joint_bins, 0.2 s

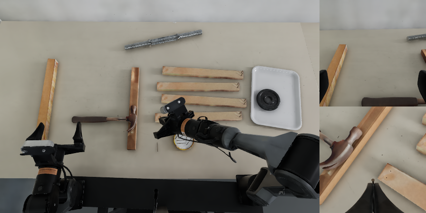R joints 51 93 -33 -23 -11 46, 228 -11 85, 38 56 -74, 55 -78 -30, 0. L joints 1 0 0 -1 18 2, 181 305 190, 96 3 -27, 2 -100 -5, 106. Camera 1 4 851, 34 -1 -94, -2 -100 0

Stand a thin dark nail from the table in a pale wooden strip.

112 130 133 91 108 125 0 128 128 128 128 128 128 254
